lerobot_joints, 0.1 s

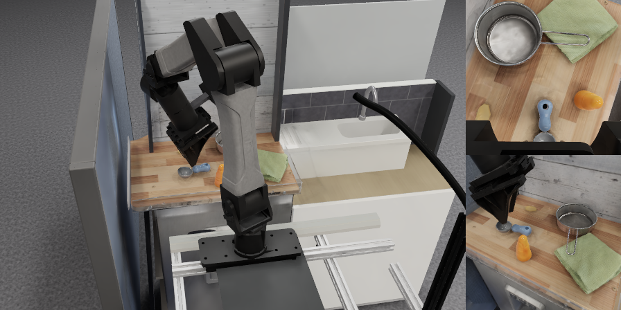R joints 25 101 65 -58 24 96, 277 97 54, 12 -40 -91, -94 -33 2, 40. Camera -660 148 755, 79 -13 -60, -16 -99 1
{"j1.pos": 25.1, "j2.pos": 100.6, "j3.pos": 65.1, "j4.pos": -58.2, "j5.pos": 24.4, "j6.pos": 96.4, "grip.pos": 54}

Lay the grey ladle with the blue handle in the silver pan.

{"j1.pos": 23.6, "j2.pos": 100.9, "j3.pos": 64.1, "j4.pos": -56.3, "j5.pos": 24.4, "j6.pos": 95.2, "grip.pos": 54}
